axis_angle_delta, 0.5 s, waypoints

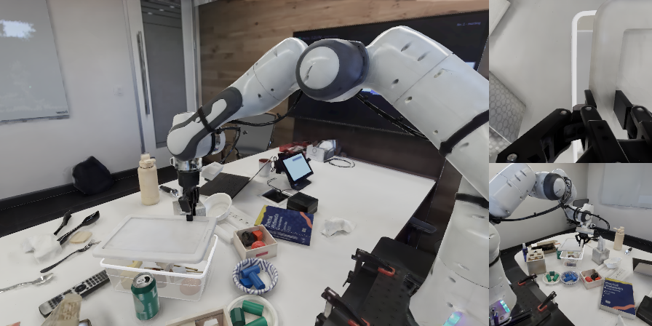R 691 128 194, -13 8 -99, -55 83 13, 25. Camera 79 545 657, 63 -70 -35, -74 -68 3

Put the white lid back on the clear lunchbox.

position: 1.0 -0.3 0.1; rotation: -0.75 0.44 0.50 2.6; gripper: 0.0
